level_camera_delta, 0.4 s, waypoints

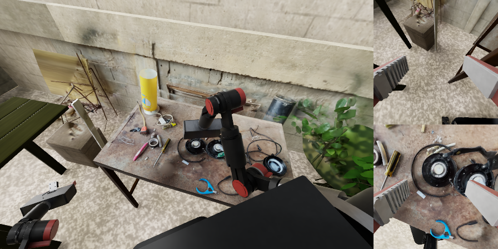R 60 539 414, -4 94 35, 99 1 10, 70. L -559 730 268, -29 66 69, 93 1 38, 70. Base. Head -20 48. Camera 684, 1 74 68, 100 -2 0

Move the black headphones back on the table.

R499581542500500500500 B500500500 E500500
